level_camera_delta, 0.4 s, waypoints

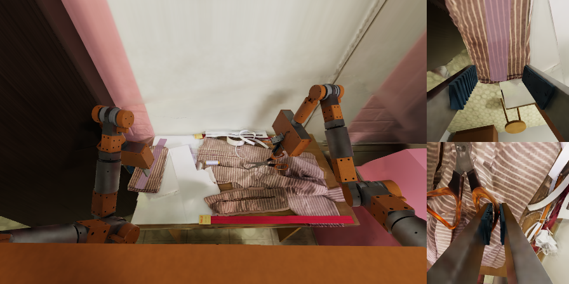R 266 616 455, -16 99 -4, -19 1 98, 9. L -282 619 363, 4 100 -1, 97 -4 -22, 60. Base. Camera 699, 0 77 64, 100 0 0

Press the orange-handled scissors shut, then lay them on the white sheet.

R500497501500500500491 L501500501500500500501 B500500500
